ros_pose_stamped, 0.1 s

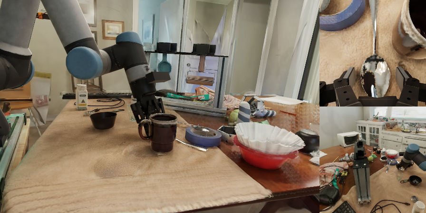R 463 -153 30, 19 -38 -90, -86 -51 4, 58. Camera 195 -672 245, 46 86 -24, 89 -46 5
pose: {position: {x: 0.4630, y: -0.1527, z: 0.0303}, orientation: {x: 0.851, y: -0.478, z: 0.179, w: 0.125}}
gripper: {position: 0.0576}

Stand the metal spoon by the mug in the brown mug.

pose: {position: {x: 0.4632, y: -0.1528, z: 0.0292}, orientation: {x: 0.851, y: -0.477, z: 0.179, w: 0.124}}
gripper: {position: 0.0277}
